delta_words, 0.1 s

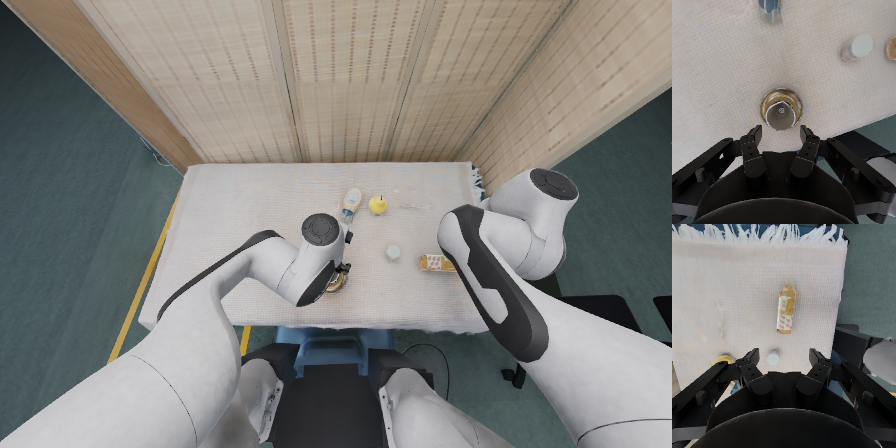R 334 620 190, -1 100 0, 4 0 -100, 78. L -29 694 143, 0 100 0, 93 0 -37, 59. Camera 875, -1 92 38, 100 1 0

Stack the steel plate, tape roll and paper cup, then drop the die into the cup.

done
